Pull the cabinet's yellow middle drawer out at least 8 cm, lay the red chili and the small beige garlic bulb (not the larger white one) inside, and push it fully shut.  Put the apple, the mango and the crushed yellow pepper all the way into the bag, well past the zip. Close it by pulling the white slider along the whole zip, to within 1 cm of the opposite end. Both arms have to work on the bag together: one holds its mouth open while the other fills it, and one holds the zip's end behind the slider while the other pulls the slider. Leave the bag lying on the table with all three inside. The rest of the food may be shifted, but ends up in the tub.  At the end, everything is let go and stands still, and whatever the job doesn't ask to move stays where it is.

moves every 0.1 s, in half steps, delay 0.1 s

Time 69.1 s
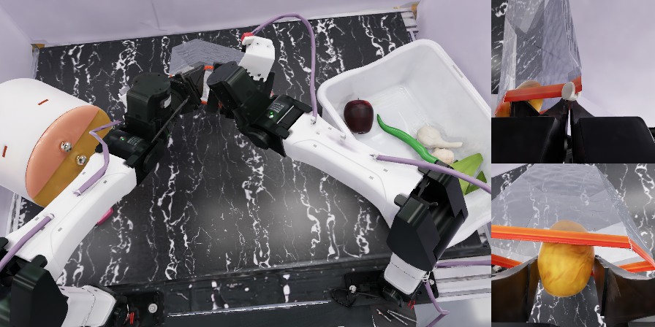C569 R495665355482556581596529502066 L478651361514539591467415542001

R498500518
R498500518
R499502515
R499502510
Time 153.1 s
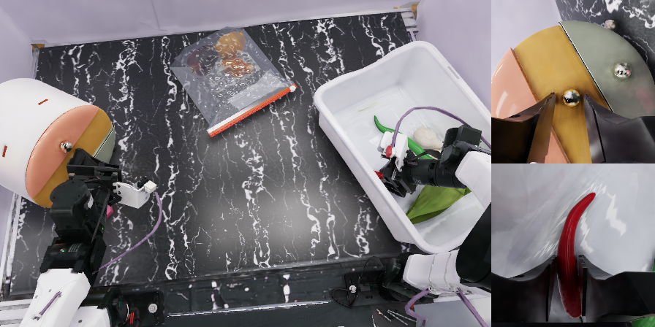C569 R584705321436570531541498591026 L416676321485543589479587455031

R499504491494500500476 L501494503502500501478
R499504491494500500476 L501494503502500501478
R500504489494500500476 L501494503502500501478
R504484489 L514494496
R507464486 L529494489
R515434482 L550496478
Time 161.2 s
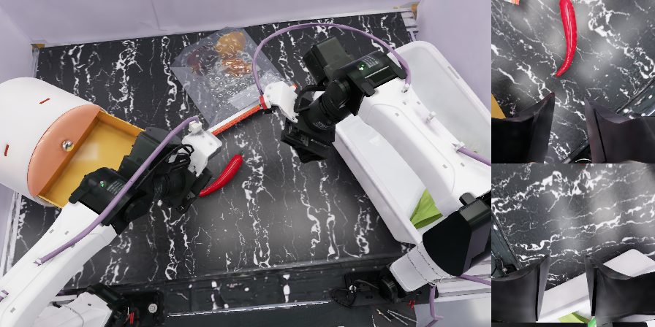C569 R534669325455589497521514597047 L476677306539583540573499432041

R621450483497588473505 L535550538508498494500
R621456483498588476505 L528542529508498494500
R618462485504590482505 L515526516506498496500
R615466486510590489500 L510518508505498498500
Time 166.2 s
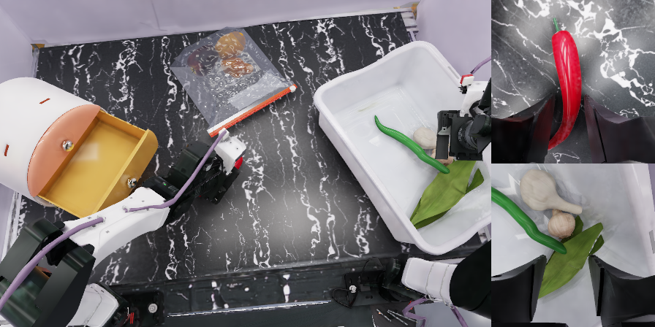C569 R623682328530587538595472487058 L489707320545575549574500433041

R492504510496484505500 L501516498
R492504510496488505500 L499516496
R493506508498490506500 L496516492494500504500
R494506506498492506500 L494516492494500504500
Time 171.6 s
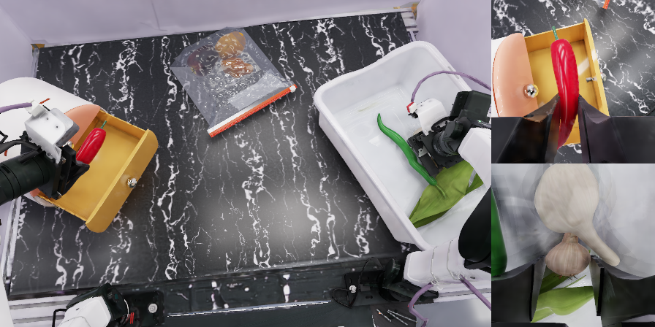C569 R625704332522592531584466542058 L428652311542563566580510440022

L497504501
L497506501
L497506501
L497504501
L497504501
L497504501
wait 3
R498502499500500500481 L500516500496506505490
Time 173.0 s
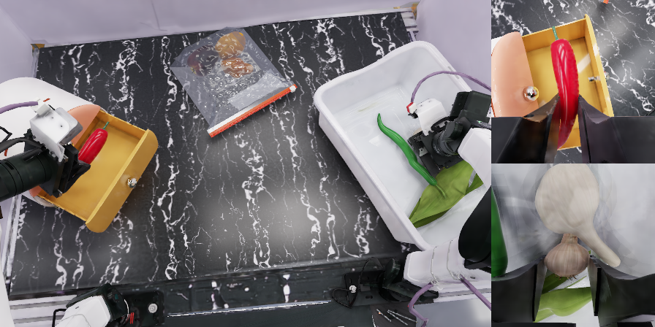C569 R625705332522592531584466542053 L427655313543566562576510436022

R501500498498500499460 L500578489486518514490
R495484496 L491566488492510510490
R489468494 L487558493497508508490
R482440491 L483552500502506507490
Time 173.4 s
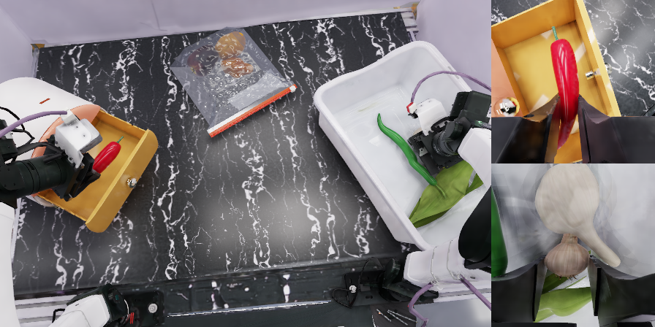C569 R625705332522592531584466542053 L428666311545573552570508429021

R474412489 L482552502502504505490
R464378489501504503490 L482554502502502505490
R456350497506506502490 L484554503
R446332496506510508490 L488536504
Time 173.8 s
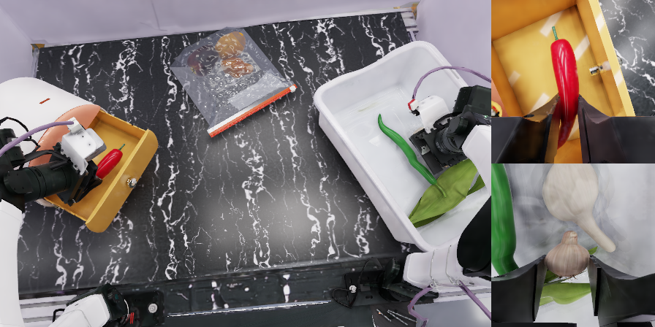C569 R623697331521593530584467543052 L426674311544574552570509429021

R436328488502514513490 L492520504
R411340477497516520490 L496508505504504501514
R384352467496518524490 L500506500504504501507
R347388454495518526490 L501508498502504501513
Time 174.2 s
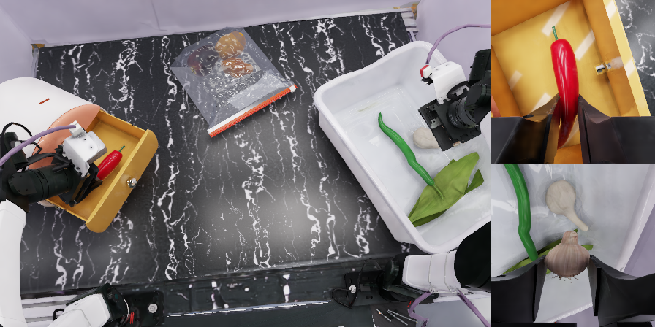C569 R615674336518592535587468538052 L424677312543574552569510429026

R324414446493520525490 L501508496
R311442441494522523490 L503506497
R314454444497524520490 L503502497
R320460451502528518490 L509480499
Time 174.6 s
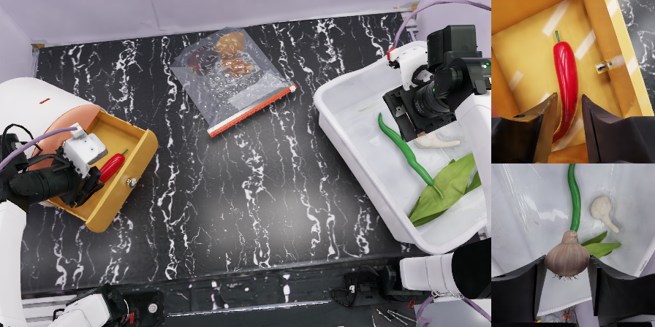C569 R587665333507594532590480538052 L424678311543574552568511428034

R329462456503530516490 L515458499
R332470464505532515490 L521438501
R334484471504534514490 L523420502
R341504471502534511490 L530404498
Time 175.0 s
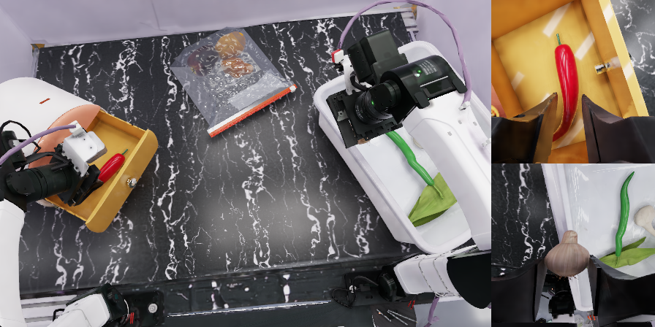C569 R557663328499595532593489535052 L425674312543573553568512427034

R346514473503532510490 L533398491495496496500
R358522477507530509490 L534400487492494497500
R360526486511526510490 L531408484492494497500
R363534491514524509490 L524434481488492498500
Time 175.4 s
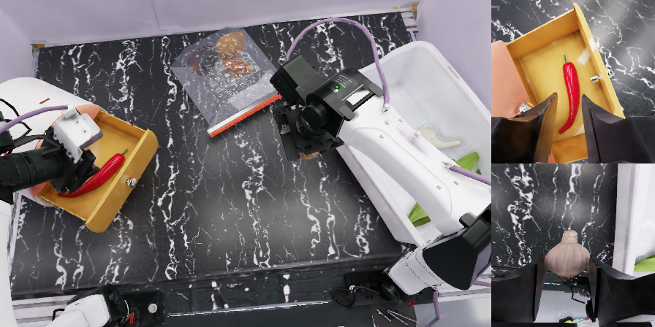C569 R532670322498596527596494528052 L429658314545571555566515426034

R361542497516522510490 L517454481486492497500
R361548497516520510490 L508476484485492499500
R361550497517518512490 L505490487487492500500
R365552498517518512490 L500494487491492501500
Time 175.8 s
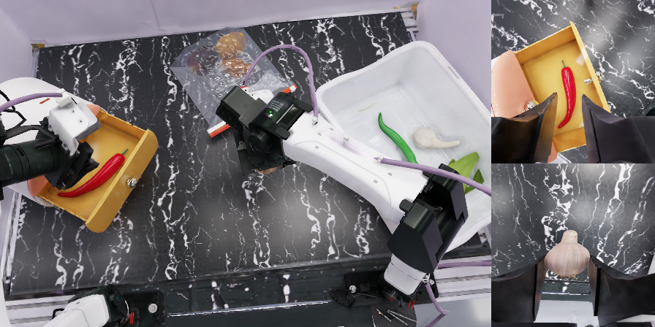C569 R511683319498596527597495524052 L432651314545571554566513426034

R367554499516518514490 L501494490493494502500
R397542504517516512490 L501492492495494502500
R427530508516512510490 L501492492495494502500
R455516512514510507490 L500492494496496501500
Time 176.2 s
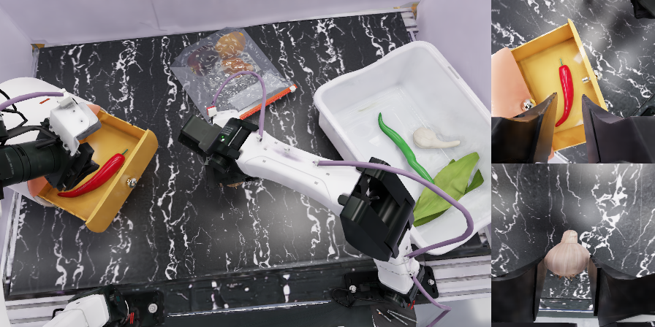C569 R494697316496596528598498520052 L432652313545573552567511427034

R467514514515508505490 L499492497
R475524510514508503490 L498496499
R479534505511506500490
R487524500509504499490
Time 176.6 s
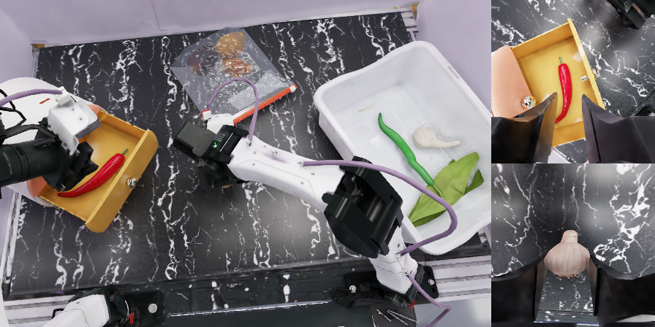C569 R489703318494595530598501517052 L432650312543573552568511428034

R492508499509504499490
R496490501509504499490
R498488499509504499490
R501486498508504496490
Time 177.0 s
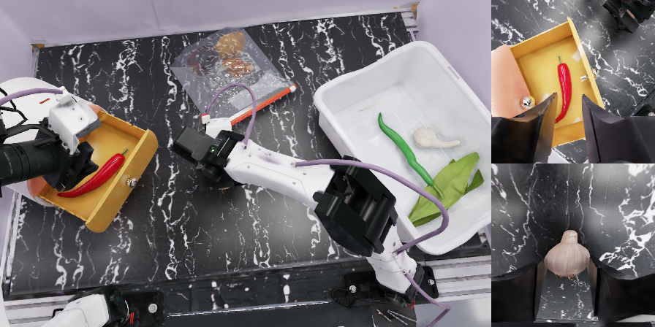C569 R488706318493595531599501517052 L432651312544574552569510428034

R501486496508504496490
R501486496508502496490
R503488499
R504488499
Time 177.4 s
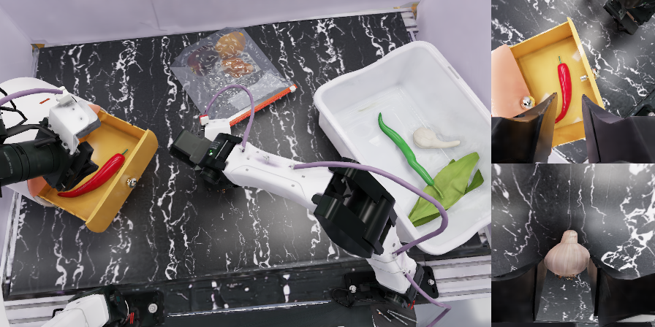C569 R487706318494594534599500516052 L432651312544574552569510428034

R506488502
R506490502
R504490501
R500490500
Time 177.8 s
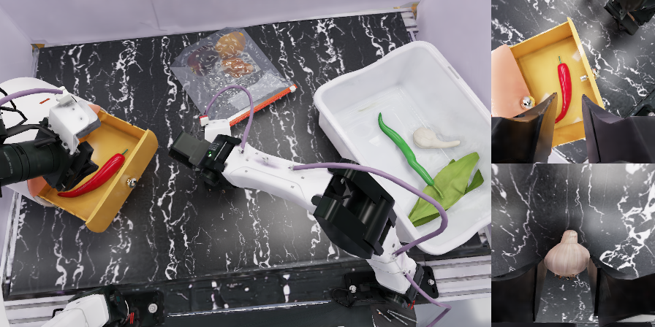C569 R488706318496594535599499516052 L432651312544574552569510428034

R499488502
R497488501
R497488503
R495490502
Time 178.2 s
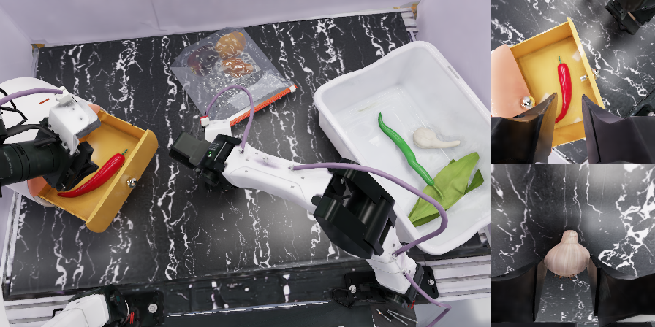C569 R489706317497594534599498516052 L432651312544574552569510428034

R495490502
R495490502
R495494502
R495496502
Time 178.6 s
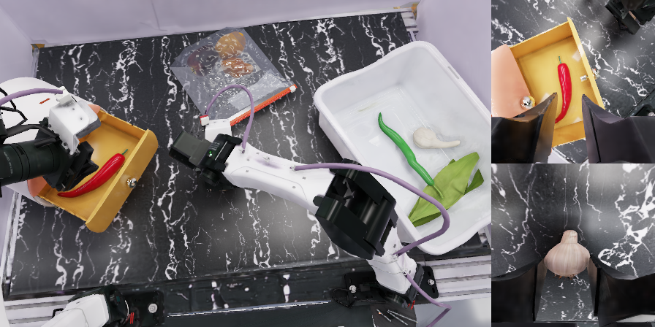C569 R489705317496594535599498516052 L432651312544574552569510428034

R496498501
hold
hold
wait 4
R501506498497500501514
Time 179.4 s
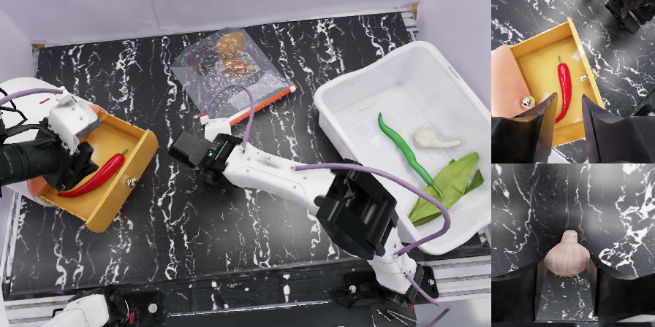C569 R488705318495594535599499516052 L432651312544574552569510428034

R501512496497500501508
R499510496497500501520
R500510494497500501510
R499510496497500501508
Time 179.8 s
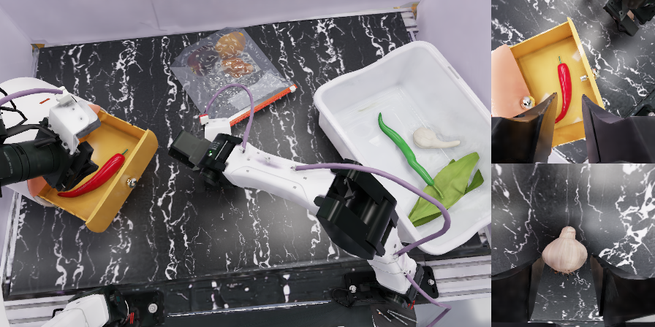C569 R488705318495594535599499516067 L432651312544574552569510428034

R499510496
R501492490
R503472486
R511444481 L525500494500490500506
R519416477 L548500490498480499506
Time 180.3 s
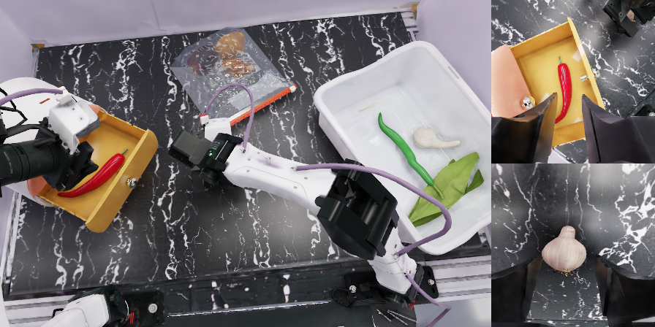C569 R488703317495594535599499516071 L432651312544574552568510428035

R538408477507490505500 L584502479497464497511
R557412478514478507500 L600504470493448495508
R588434480524466509490 L600516474491432495512
R603454492530456511490 L594526487489422494507
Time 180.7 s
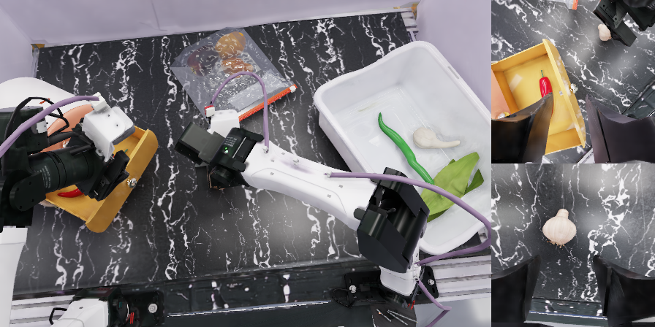C569 R494689314489592538598503520070 L449650308543573553571510430047

R604464507538450513487 L582550502489412494510
R598464524541448517494 L574564512491406495506
R590460528544446520490 L568580522495404496509
R583460523544442520493 L564588529499404496505
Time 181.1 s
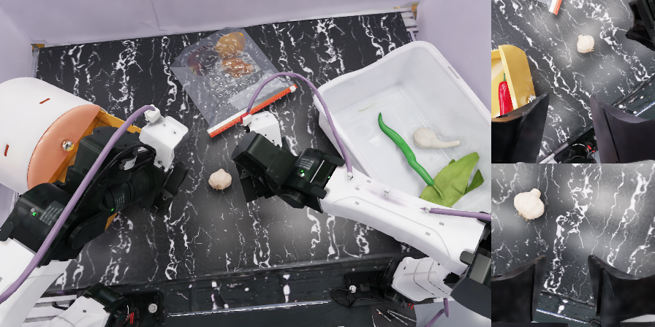C569 R514681312474583549591505540056 L469655303532576556585504447058

R572464519541442517491 L559596536504406495507
R562468516537444515495 L559600536506410496500
R540480512530452511494 L554586534511420493506
R527492508523458506500 L549574535513426494500
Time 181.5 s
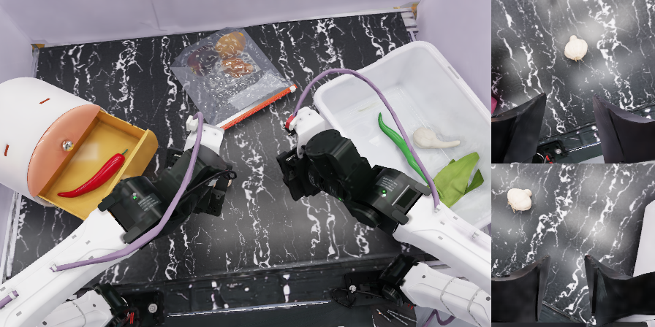C569 R530672314456569557581504558046 L483672304511581557597503476066

R503504503514468503500 L532556530515438495500
R490512503506476500500 L520538526516448497500
R484518503502484501500 L506508525518462496500
R485518505500488500500 L498490525518472496500
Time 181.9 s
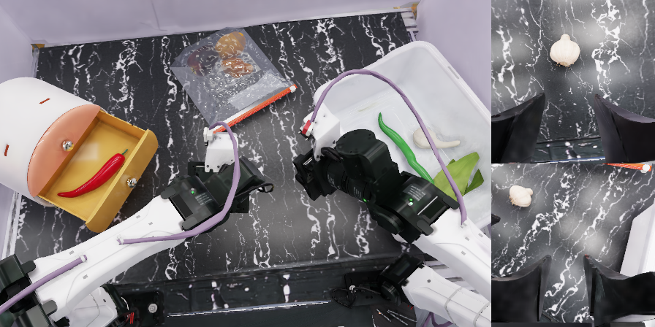C569 R533670314447564557573500568044 L490685305499583556600503498068

R489520507500492500500 L491482524518480498500
R491518507498494499500 L488482523516484502500
R493518508 L486482521516486503500
R494514506 L484484520515486505500
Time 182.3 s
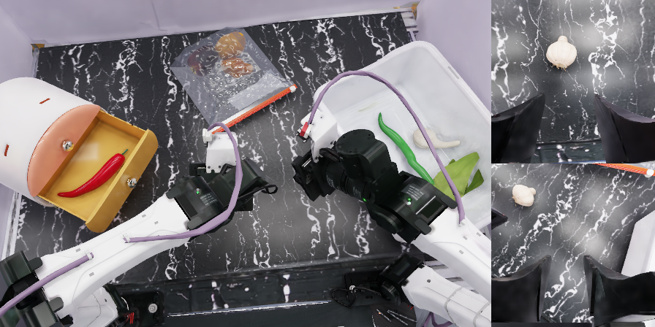C569 R532671314445563555571500570044 L491685306498582558600500503068

R497508503 L485486518513488505500
L486490514511492506500
L488494509507496505500
L492496504505498504500
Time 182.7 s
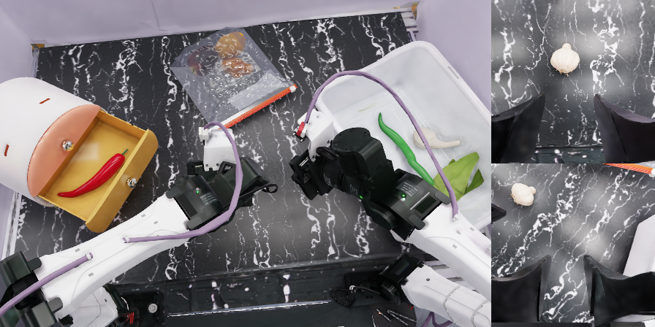C569 R531672315445564554570501571044 L490683308494579562600501508068

L496498501
hold
hold
hold
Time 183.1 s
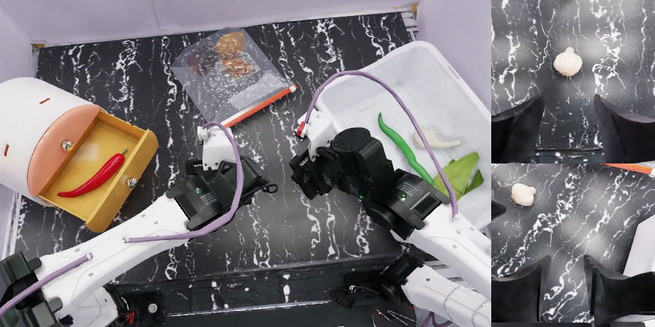C569 R531672315445564554570501571044 L489683309493577563600502509068

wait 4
L497522508498504499500
L493542519
L489568530498508499500
L487580536497510501500
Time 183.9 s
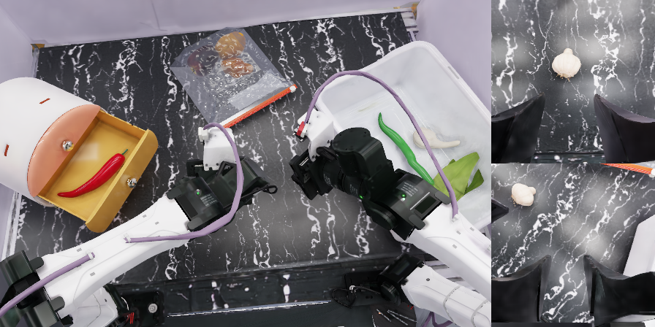C569 R531672315445564554570501571044 L489685310493577564600501509068

L491580537496512501500
L501574532496512499500
L508564526496512499500
L507556522496510499500
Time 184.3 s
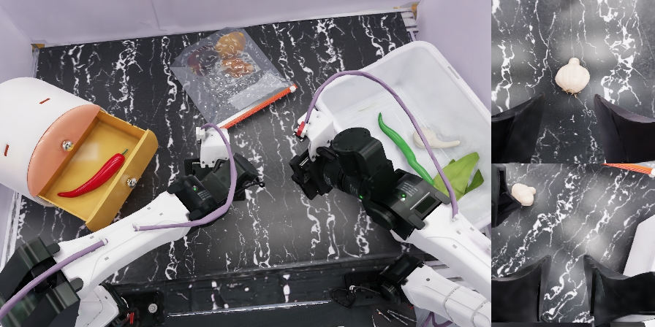C569 R531672315445564554570501571044 L487694315494577564600502507068

L507542515496508499500
L502540511496506501500
L499540508494504500500
L496542505493504502500
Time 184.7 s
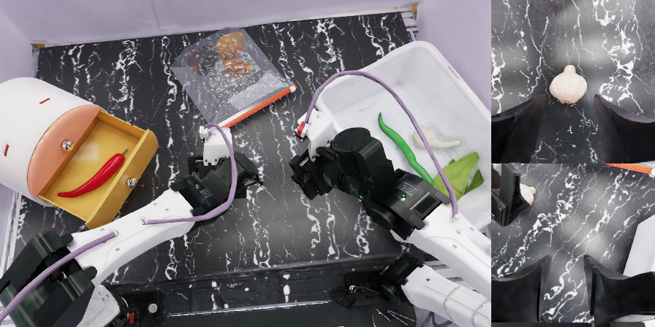C569 R531672315445564554570501571044 L488698317496576565600501505068

L494546504493504502500
L495544502493504502500
L494544504493504502500
L495538502493504502500
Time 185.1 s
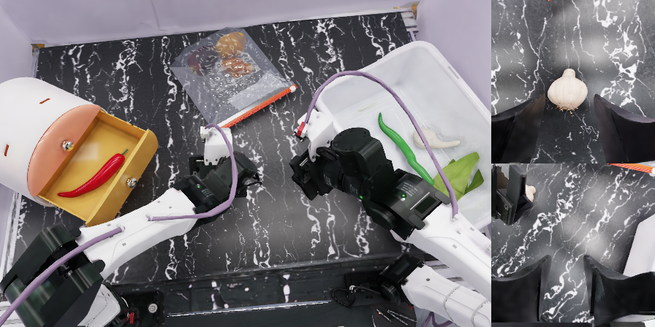C569 R532672315445564554570501571044 L488701319496575566600501505068

L494534500491504501500
L495530496491504501500
L495528496491504501500
L493528495492504504500
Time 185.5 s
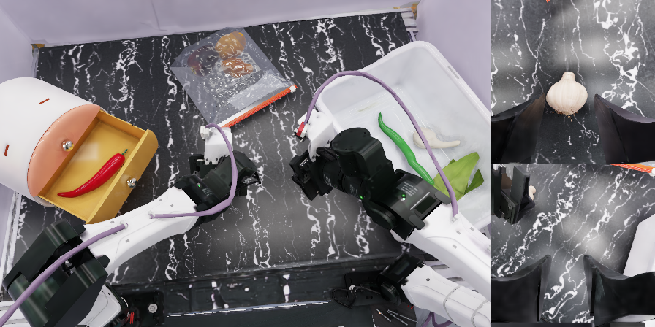C569 R532672315445564554570501571044 L488702319497575566600500505068

L493528495492504504500
L494524494492504504500
L496514494495502502500
L501504498
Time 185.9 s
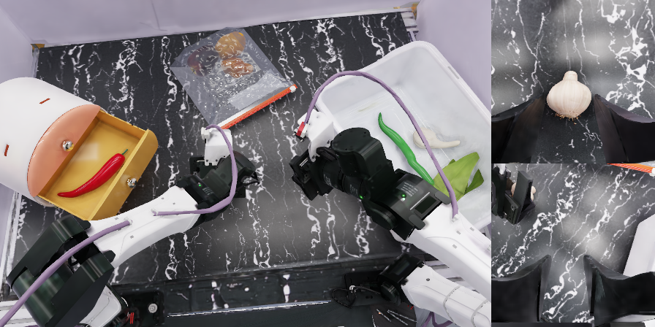C569 R532672315445564554570501571044 L487705319496577563600502504068

hold
hold
L500500500500500500472
L500500500500500500472
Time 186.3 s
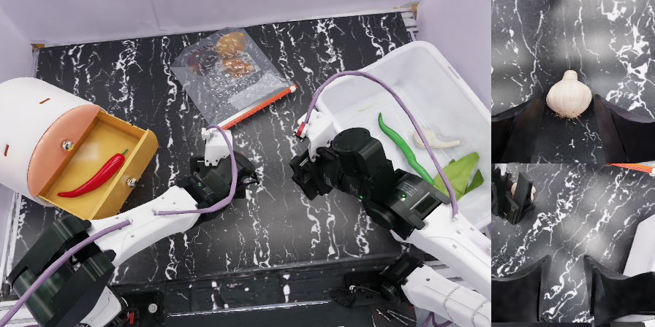C569 R532672315445564554570501571044 L487705319497578563600502503065

L500500500500500500480
L500500500500500500488
L500500500500500500488
L500500500500500500489
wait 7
L498478499
L497456497
L494422494
